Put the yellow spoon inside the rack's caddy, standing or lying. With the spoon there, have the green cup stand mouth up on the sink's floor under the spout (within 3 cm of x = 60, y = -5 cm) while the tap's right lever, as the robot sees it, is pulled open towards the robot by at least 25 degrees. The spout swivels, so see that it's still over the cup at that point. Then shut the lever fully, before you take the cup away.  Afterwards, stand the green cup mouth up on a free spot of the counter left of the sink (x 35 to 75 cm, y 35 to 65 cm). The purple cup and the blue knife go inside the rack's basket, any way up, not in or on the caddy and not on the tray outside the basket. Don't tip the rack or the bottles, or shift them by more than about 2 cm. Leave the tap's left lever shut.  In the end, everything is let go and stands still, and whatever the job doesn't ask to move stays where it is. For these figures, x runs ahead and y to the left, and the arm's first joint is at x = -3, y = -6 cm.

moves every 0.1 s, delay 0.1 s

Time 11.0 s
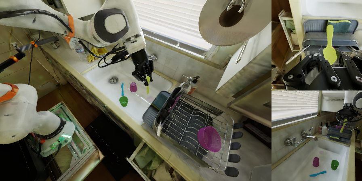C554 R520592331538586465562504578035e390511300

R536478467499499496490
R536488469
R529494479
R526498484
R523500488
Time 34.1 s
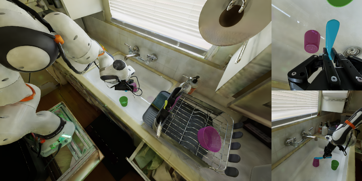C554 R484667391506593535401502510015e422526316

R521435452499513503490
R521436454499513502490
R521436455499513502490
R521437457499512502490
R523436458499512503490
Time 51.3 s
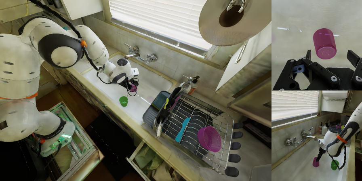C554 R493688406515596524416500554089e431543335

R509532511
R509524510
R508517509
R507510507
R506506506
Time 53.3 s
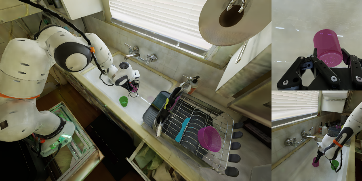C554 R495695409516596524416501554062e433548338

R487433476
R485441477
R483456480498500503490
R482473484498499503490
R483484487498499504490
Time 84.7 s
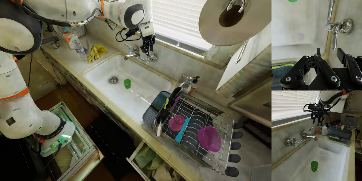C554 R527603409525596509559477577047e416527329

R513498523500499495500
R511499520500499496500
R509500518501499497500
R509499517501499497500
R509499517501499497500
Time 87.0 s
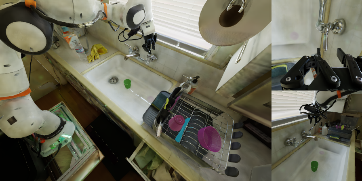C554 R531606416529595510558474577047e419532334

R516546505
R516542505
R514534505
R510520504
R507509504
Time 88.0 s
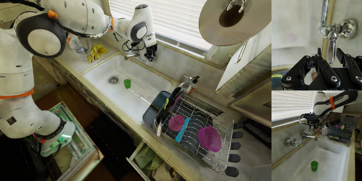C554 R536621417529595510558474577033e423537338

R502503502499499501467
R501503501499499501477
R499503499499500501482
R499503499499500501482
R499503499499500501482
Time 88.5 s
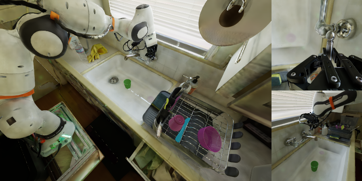C554 R536621417529595510557474578019e423538338

R499503499
R499503499
R499503499
R499503499
R498503497500508500490
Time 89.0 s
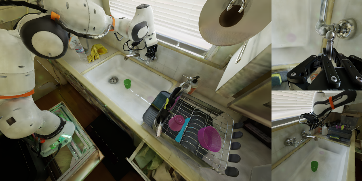C554 R536621417528595510557475578019e423538338

R496503494500516500490
R494503492500523500490
R492503491499527499490
R491503491499529499490
R490503491498530498490
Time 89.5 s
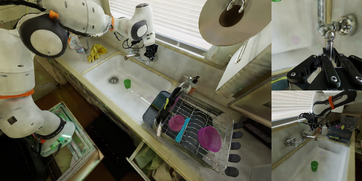C554 R535621415528596505573475563019e422538339

R490503492498530498490
R489503492498529498490
R492503494498521498490
R492503495498521498490
R491503495499523499490
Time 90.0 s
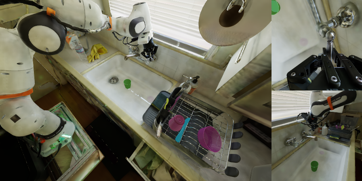C554 R532621413528596496589476539019e420539342

R492503496499519499490
R494503497498513498490
R496502498499508498490
R497502498499506498490
R498502499499504498490
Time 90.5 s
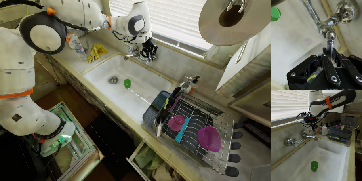C554 R530621413527596492593476527019e419540343

R498502499499504498490
R498502499499504498490
R498502499499504498490
R498502499499503498490
R498502499499503498490
R498502499499503498490
R498502499499503498490
R498502499499503498490
R498502499499503498490
R501502500499495498490
R504502501499487498490
R507502503499479498490
R509502504500475498490
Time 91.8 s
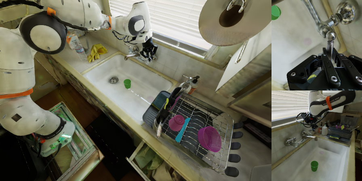C554 R531621413527596492591477535019e420540343

R509502506501473498490
R509503506502472498490
R509503507503472498490
R508503508504472498490
R505503506504481498490
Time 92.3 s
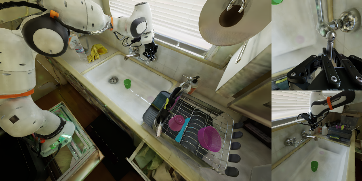C554 R535621415528596501573479565019e422540341

R505503506504482498490
R505503506504480498490
R504503505504483498490
R504502506504482498490
R504502507503480498490
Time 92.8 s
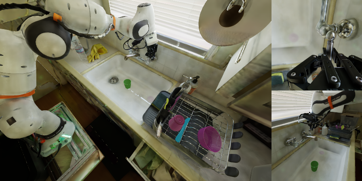C554 R536621418526596508556478580019e425540339

R503502506503483498490
R504502506503488497490
R504502506502492496490
R504502506502494495525
R504502506502494495525
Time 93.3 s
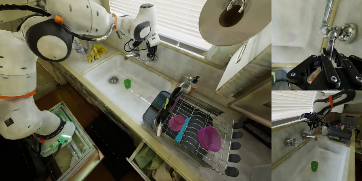C554 R536621418523597512548478585020e426540337

R504502506502494495525
R502500503502497496516
R500495501502499498507
R498491499
R497491498
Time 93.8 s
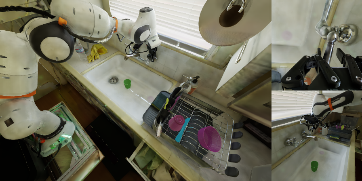C554 R538624420526595514543475587044e427541338

R496492497
R496495497
R496498497
R497501498
R498502499
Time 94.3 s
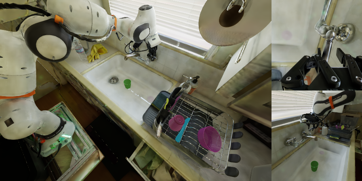C554 R537621419526595515543475586044e426539337

hold
hold
hold
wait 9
R494478496
R486456491
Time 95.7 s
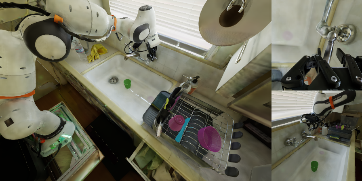C554 R537621419526595515543475586044e424537336

R476457480497498498540
R465467468493497497540
R458484457489495496540
R465496462490496497532
R466506461490497496522
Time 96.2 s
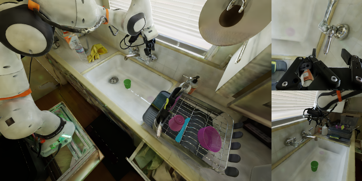C554 R529609413529595513538476589075e417529330

R468512460490497494514
R466517458490496492500
R472513466493497494500
R472518468494496495500
R473522469494495495500
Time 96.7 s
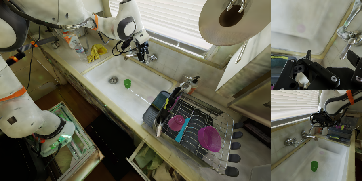C554 R520614403534594505531483594088e409522324

R473528467493494494500
R477523474494495495500
R478526476495495496500
R479529478495494496500
R479534477495493495500
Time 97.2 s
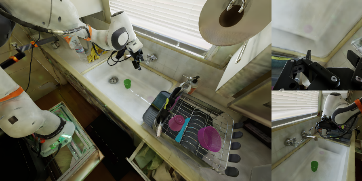C554 R512624395538593502522489597088e406519320

R484527481496495496500
R483528482496495496500
R483529483496494496500
R481534482495493495500
R484527485496495496500
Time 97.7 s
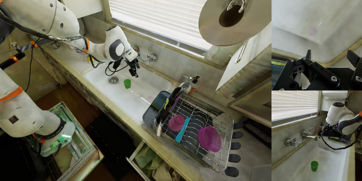C554 R506637389542591500513494599088e405519320

R483530489496495496500
R482533494496494496500
R480539497495492495500
R485533499496494496500
R484533505498495497500
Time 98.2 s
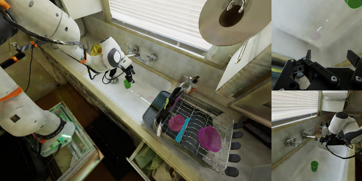C554 R498649386545589499504500600088e405520322

R484532512499496496500
R481534517499496495500
R485528514499497496500
R485527519500497496500
R487525524500497496500
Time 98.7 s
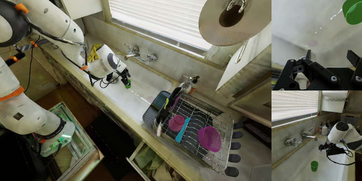C554 R489659391547588500498501600088e406523329

R486525530501496495500
R492520526500497495500
R493521529500497495500
R492522531500497495500
R491523534500497494500
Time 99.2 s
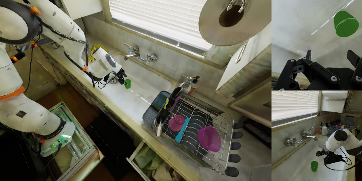C554 R481667400550587503494500600088e405527337

R494520529500497495500
R496519526500497495500
R499517523500498495500
R500514521500498495500
R500512519500498495500
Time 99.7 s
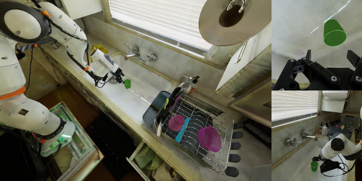C554 R475673409551586505490500600088e404531344

R501511517500499495500
R502509514500499495500
R504508512499499495500
R504507511499499496500
R505506510499499496500
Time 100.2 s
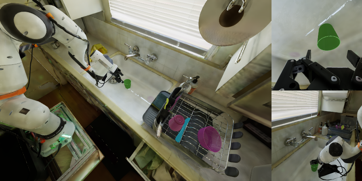C554 R473676413552585506489500599088e403534347

R504506511499500495500
R504505509500500496500
R505504507500500496500
R507503505499500496500
R508502504499500496500
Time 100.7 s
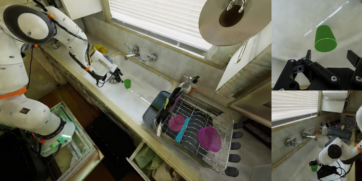C554 R472677415552585507488500599088e403535349

R508502504499500496500
R507501503499500496500
R506502503499500496500
R504501502
R502501501
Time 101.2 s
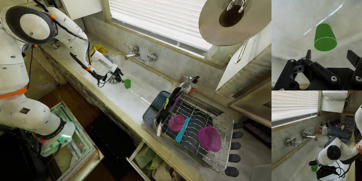C554 R473678416555584506488501599088e403536350

hold
hold
R501499499
R501499499
R501499499
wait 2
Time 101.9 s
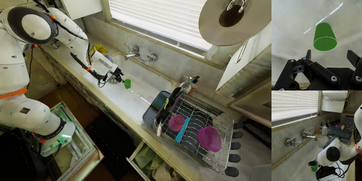C554 R474678416556583506488501599088e403537351

hold
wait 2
R498513499
R498526498
R499539498
R500546501
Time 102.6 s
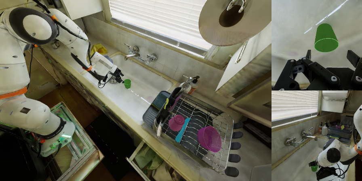C554 R474682414557582505488502599088e403539353

R501538504
R507530507
R514522508502500502500
R512514508503499502500
R514511507503499503500
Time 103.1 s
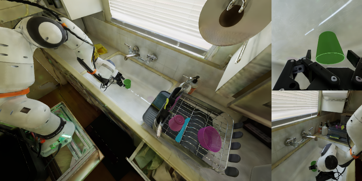C554 R477691415558582504489503599088e404546358

R513509506502499503500
R513508505502500504500
R509508504502499504500
R508508504501499504500
R507508504501499504500
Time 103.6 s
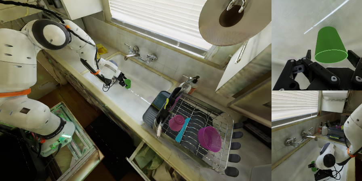C554 R481692415558581505489502599088e406549359

R508507504501499504500
R508508504501499504500
R508508503501498504500
R505508503500498505500
R503508503500498505500
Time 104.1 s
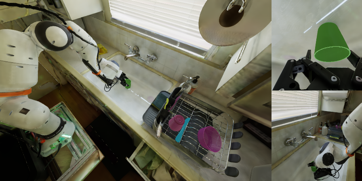C554 R485693416558581505489502599088e407550360

R501507502501499504500
R498507503501499504500
R497507503501499504500
R498506503501499504500
R499506502501500504500
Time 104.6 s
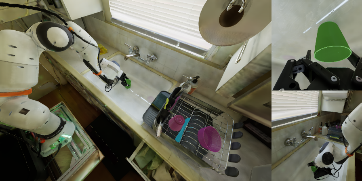C554 R485693416557582506488501599088e408551360

R500504501
R499503500
R499501500
hold
hold
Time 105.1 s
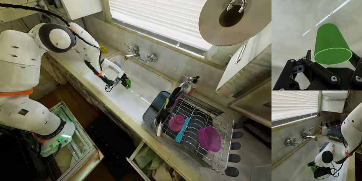C554 R485695416555583506488500599088e410552359

hold
hold
hold
R500499499499500499460
R500499499499500499460
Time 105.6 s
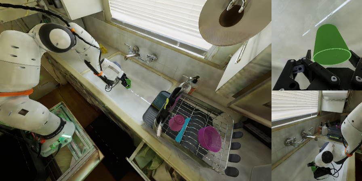C554 R485695417555583506488500599085e410552359

R500499499500500499460
R500499499500500499460
R500499499500500499460
R500499499500500499460
hold
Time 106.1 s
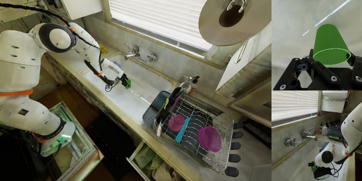C554 R485695417555583506488500599077e410551359

hold
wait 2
R499484499
R497469499
R495455498
R493445495
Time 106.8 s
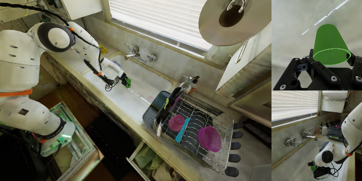C554 R485690418556583508488499599077e409549358

R492456492
R491471490
R491486490497501502490
R492495491497501502490
R495498494
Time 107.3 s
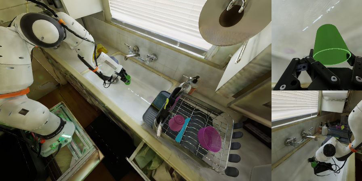C554 R483680417556583507488500599077e407541353

R499498497
R502497499
R503498501
R503499501
R502500502
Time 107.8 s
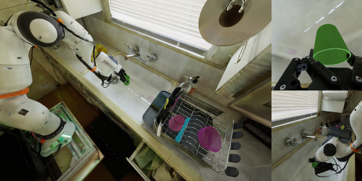C554 R483679416555583506488501599077e407540352

R501501502
R500501502
R500500502
R501500502
R501500502
R501500502
R501500502
R501500502
R501500502
R484485507500495500490
R468470512500491500490
R453456515500487500490
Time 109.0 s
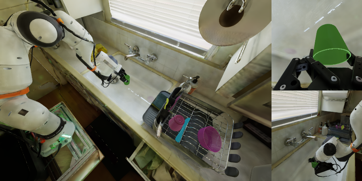C554 R481677419555583508485500599077e406537349

R443447512500485499490
R439445508499485499490
R439445504498485499490
R438449504498485499490
R438452505498485500490
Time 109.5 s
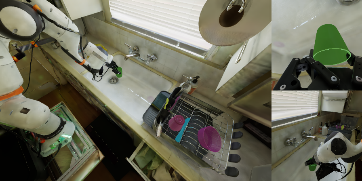C554 R460658429552583520466499594077e398527340

R444461504498482500490
R451469503498479500490
R456477503498476500490
R457481505499475500490
R456483509500473501490
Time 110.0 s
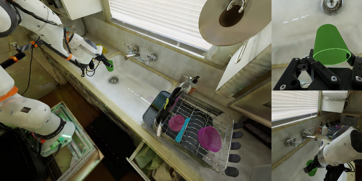C554 R442645434547583531443501582077e393519330

R455484511500472501490
R454485512500472501490
R454485513500472501490
R453486513500472501490
R453487513500472501490
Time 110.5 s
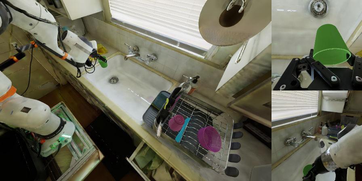C554 R426639441534583545418502557077e391518326

R454490511500473502490
R454492509500473502490
R454495507501473502490
R454497506501472501490
R453500505501472501490
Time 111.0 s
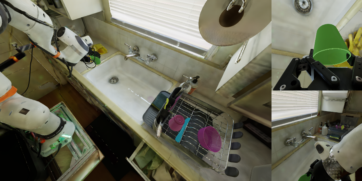C554 R409636448515584552403502526077e391517326

R456502504501474501490
R468502502502480501490
R467505504503480501490
R463508506503478502490
R456510508503476502490
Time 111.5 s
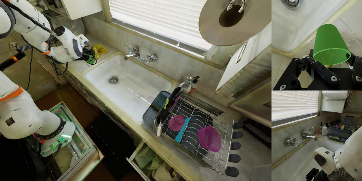C554 R394636449501585553400503497077e395518325

R453509510503475503490
R452508512503474504490
R451507514502473504490
R453507516502473504490
R456507516501475504490
